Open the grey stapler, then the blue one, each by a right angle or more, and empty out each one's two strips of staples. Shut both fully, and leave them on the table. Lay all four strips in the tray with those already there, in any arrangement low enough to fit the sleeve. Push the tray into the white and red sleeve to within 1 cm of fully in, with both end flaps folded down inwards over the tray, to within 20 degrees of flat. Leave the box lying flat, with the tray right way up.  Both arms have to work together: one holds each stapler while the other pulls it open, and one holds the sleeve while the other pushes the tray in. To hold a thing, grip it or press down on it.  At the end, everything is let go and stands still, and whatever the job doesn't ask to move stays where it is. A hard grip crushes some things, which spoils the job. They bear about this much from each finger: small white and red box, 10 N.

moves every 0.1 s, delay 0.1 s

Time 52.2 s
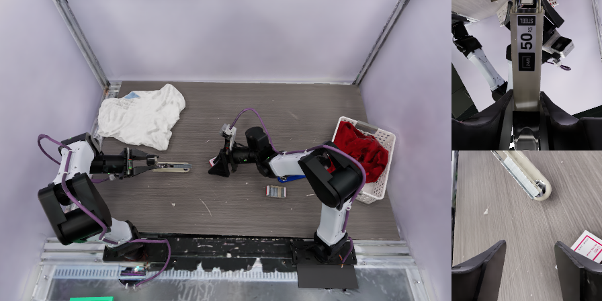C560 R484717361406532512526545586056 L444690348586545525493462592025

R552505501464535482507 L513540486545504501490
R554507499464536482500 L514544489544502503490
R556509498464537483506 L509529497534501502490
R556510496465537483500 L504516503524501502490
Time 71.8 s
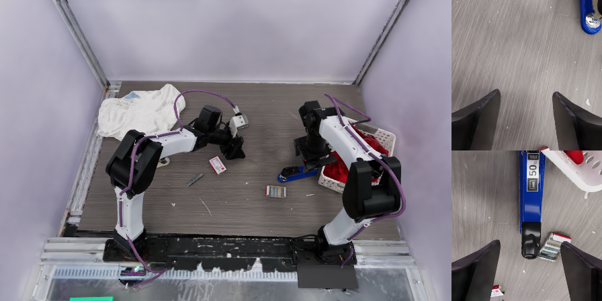C560 R564715363520598504525499403068 L513721380585551512522487403056

L510477508514508491500
L509479507511506492500
L509480507510506492500
L508481507509505493500
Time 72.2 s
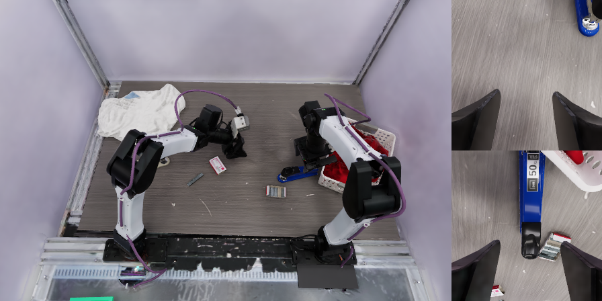C560 R564715363520598504525499403068 L514720381587547510516493401056

L505485506507503494500
L502490505505501496500
L500495503
hold
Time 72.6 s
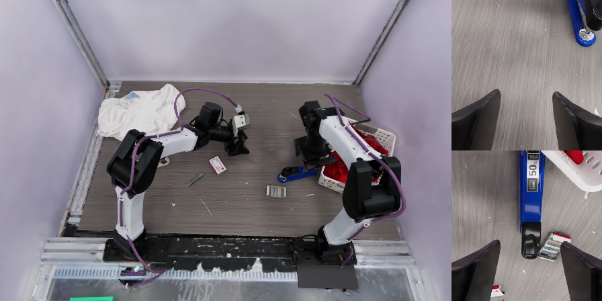C560 R564715363520598504525499403068 L517716382591541510511499401056

hold
L498502498
L498502498
L498502498
L498502498
L498502498
L498502498
L498502499
L498501499
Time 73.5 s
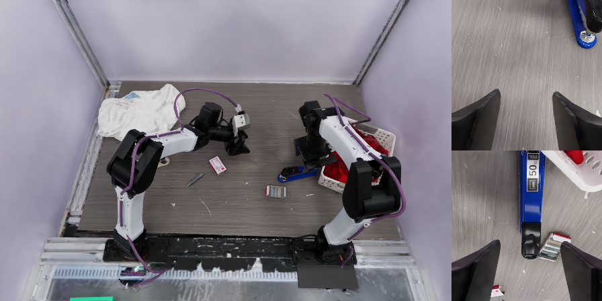C560 R564715363520598504525499403068 L517715382591541510511500401056

hold
hold
hold
hold
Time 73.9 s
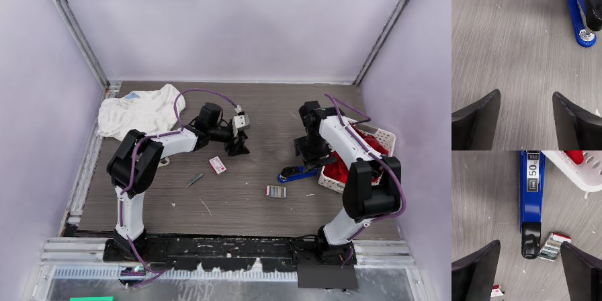C560 R564715363520598504525499403068 L517716382591541510511499401056

hold
hold
hold
hold
hold
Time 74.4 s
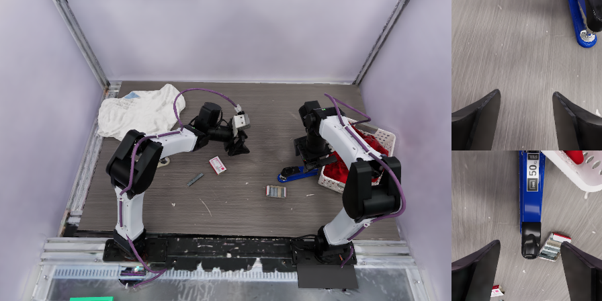C560 R564715363520598504525499403068 L517715382591541510511500401056

hold
hold
R498510499
R496520498
R496529497
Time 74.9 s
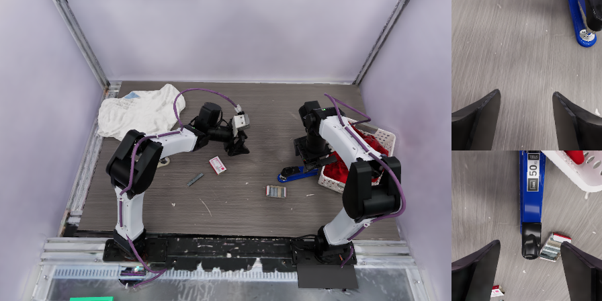C560 R564716363520598504525499403068 L517716382591541510511500401056

R497529499
R498523502
R499520504
R499520504
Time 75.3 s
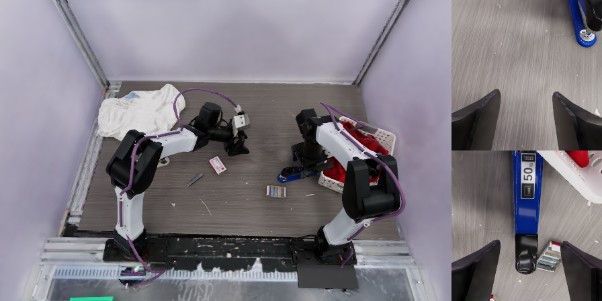C560 R563723361520598504526499403068 L517716382591541510511499401056

R499520502
R500520500
R500516499
R500515499498501499486
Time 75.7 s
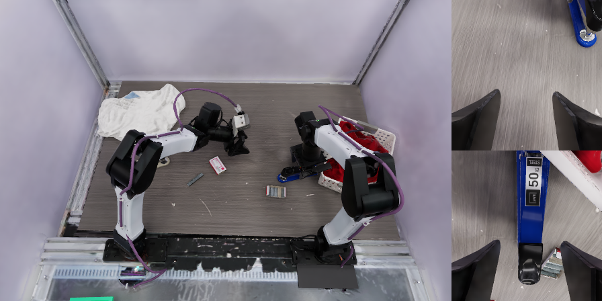C560 R563726362519598506526501403068 L517716382591541510511499401056

R500516499498501499486
R500518498498501499490
R501517498
R501513498
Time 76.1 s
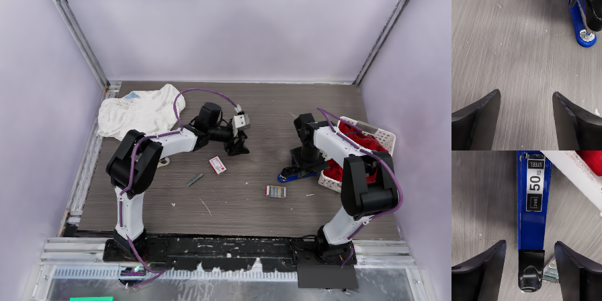C560 R563729362519598506526501403055 L517716382591541510511499401056

R501510499
R501508498
R501508497497501499500
R501508497497501499500
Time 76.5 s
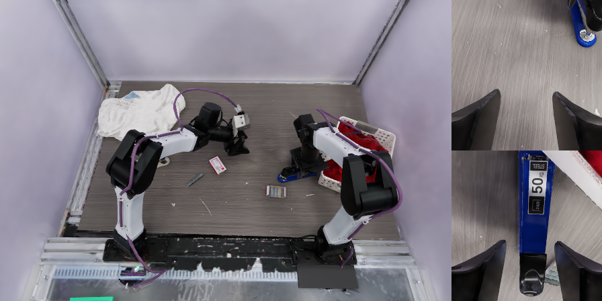C560 R563729363519598507526502403055 L517716382591541510511499401056

R501507497497501499500
R501505498
R501502499
hold
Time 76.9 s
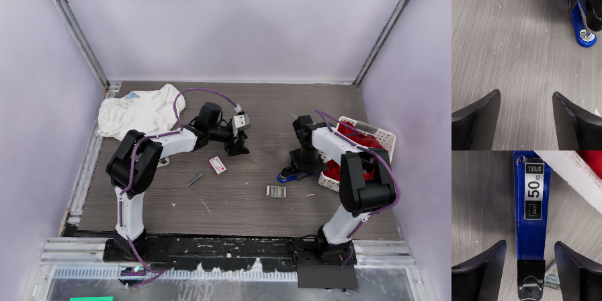C560 R563731362520598504525499403055 L517716382591541510511499401056

hold
R501500500500500500460
R501500500500500500460
R500500500500500500460
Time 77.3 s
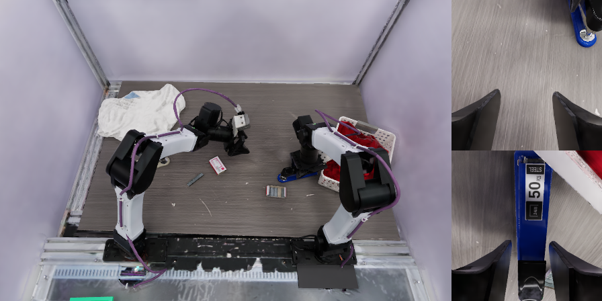C560 R563731362520598504525499403034 L517716382591541510511499401056

R500500500500500500476
R500500500500500500476
R500500500500500500476
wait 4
R492497507500501500490 L500513500
R484494515500502500490 L500525500
R477493522500504500490 L500537500
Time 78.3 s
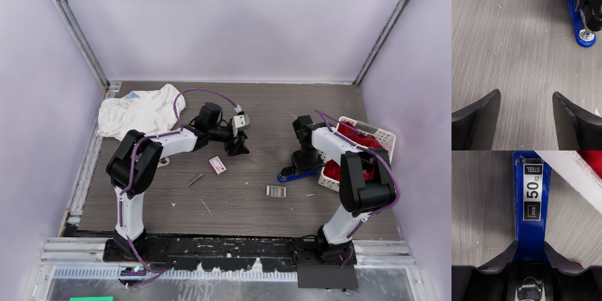C560 R562731363520598504525499403025 L517716382591541510511499401056

R472492527501505500490 L501546502
R473492526501506501490 L502538503
R474492525501507501490 L502524503
R474492525501507500490 L503509504
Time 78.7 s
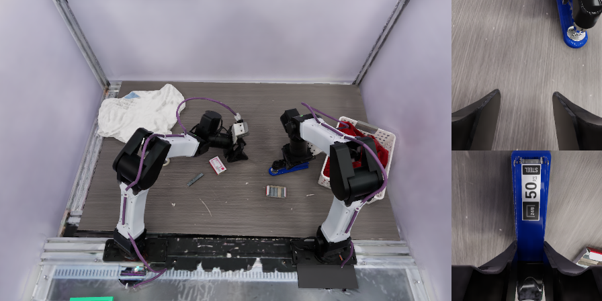C560 R554731370520598504523499403025 L516726381590543509511498401056

R473493525500507500490 L503503504
R481493517500506501490 L502505503
R484494515500505501490 L501506502
R487495512500505500490 L501507501
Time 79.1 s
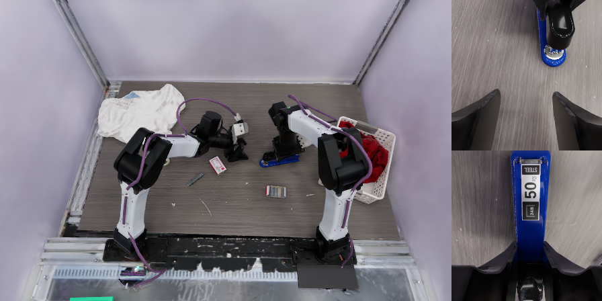C560 R547732377521598503518500402025 L517726382591541510511500401056

R484495514500505500490 L500508500
R486496511500503501490 L500507499
R489497509500503501490 L500503499
R491497507499503501490
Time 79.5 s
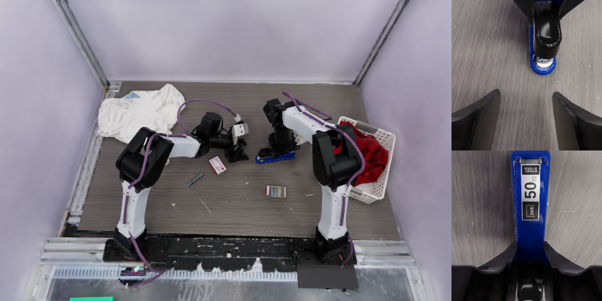C560 R543732381521598503515500401025 L517728382591541510511500401056

R490498508
R489499508
R489499507500502501490
R489500507
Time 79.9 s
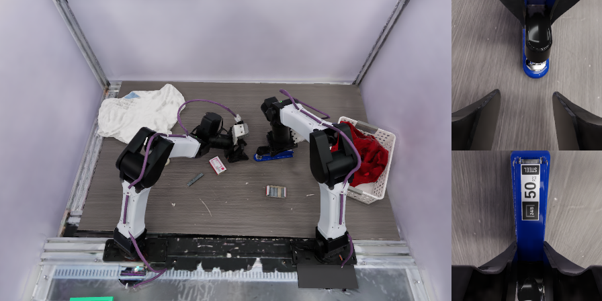C560 R542732383521598503513500401025 L517728382591541510511500401056

R489501506
R492501504
R494500502
R495501501
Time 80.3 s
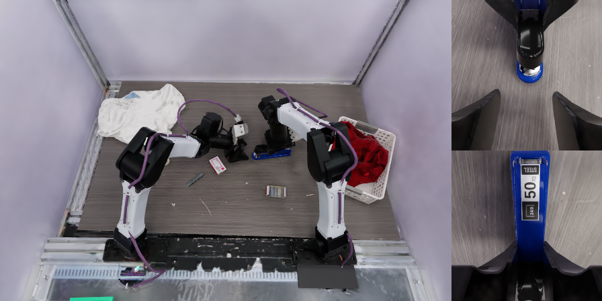C560 R540732385521598503512500401025 L517728382591541510511500401056

R495501501
R495501501
R496501501
R497501500
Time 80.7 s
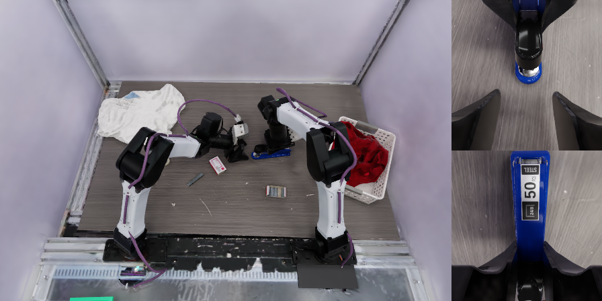C560 R540732385521598503512500401025 L517728382591541510511500401056

R497501499
R498501499
R498501499
R498500499 L506506500
R498501499 L512511500
L517514502
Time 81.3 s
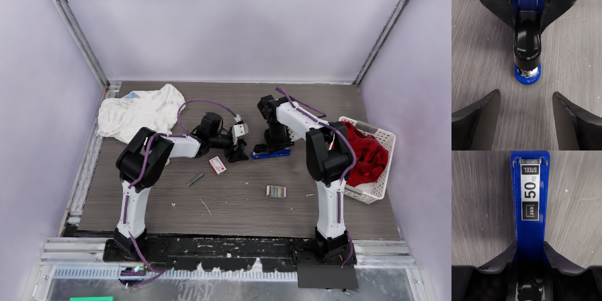C560 R540732385521598503512500401025 L517728382591541510511499401056

L520515504
L520506506
L521497510503499498500
L519494512503498498500
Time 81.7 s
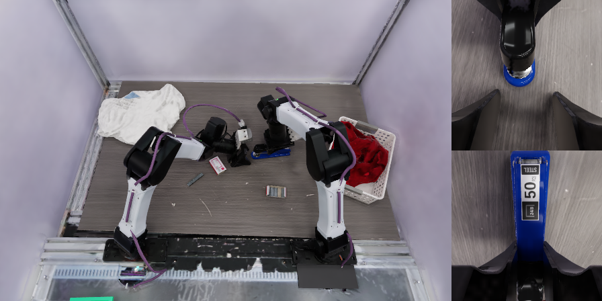C560 R540732385521598503512500401025 L520735380590543508510496401056

L519495512503498499500
L515496510503498499500
L515497509503498499500
L515497508503498499500
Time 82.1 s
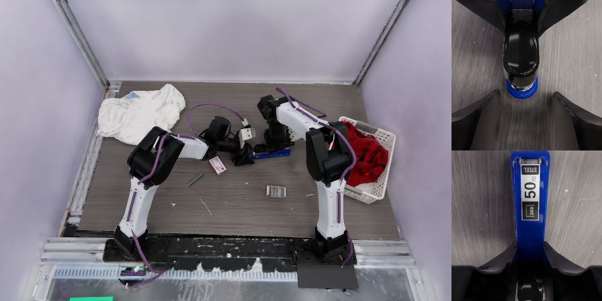C560 R540732385521598503512500401025 L523735381590543508511497401056

L517497509503498499500
L517498509503499499500
L514498508
L510498508
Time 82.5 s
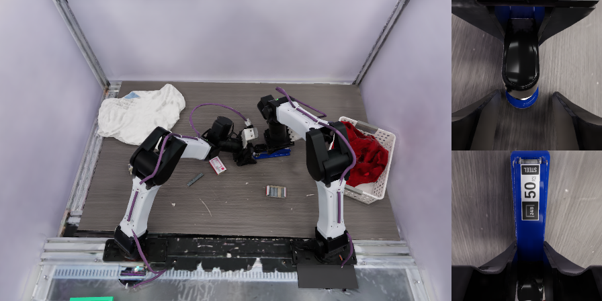C560 R540732385521598503512500401025 L525735382590543508511498401056

L508498507
L507498506
L508497506
L506498505
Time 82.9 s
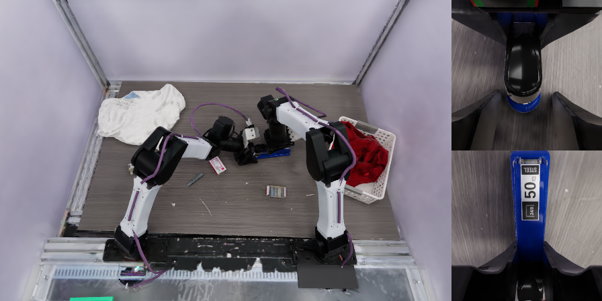C560 R540732385521598503512500401025 L526735383590542509511498401056

L505498504
L502498503
L501498502
L500498501
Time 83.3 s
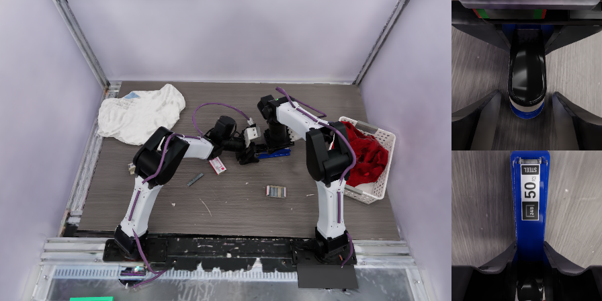C560 R540732385521598503512500401025 L527735383590542510512499401056

L500498501
L501498500
hold
L500498500500500499471
